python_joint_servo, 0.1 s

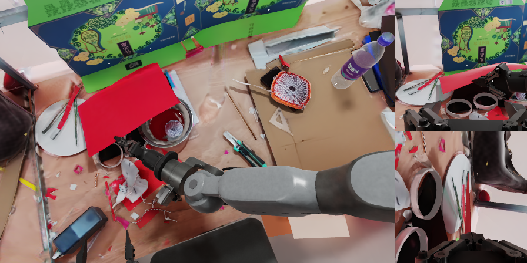R joints 8 75 -91 70 2 -23 22, 655 147 90, 74 60 -30, 16 28 95, 1. L joints 99 -74 -33 -129 -11 18 2, 409 201 179, 95 -16 -28, -17 -99 1, 89. Camera 388 2 772, 29 -11 -95, -33 -94 0
right.servo_j([0.132, 1.308, -1.592, 1.217, 0.031, -0.403, 0.388])
right.gripper.move(0.001)
left.servo_j([1.726, -1.296, -0.576, -2.259, -0.192, 0.307, 0.031])
left.gripper.move(0.089)

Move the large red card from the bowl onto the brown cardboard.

right.servo_j([0.200, 1.226, -1.554, 1.368, 0.004, -0.452, 0.333])
right.gripper.move(0.000)
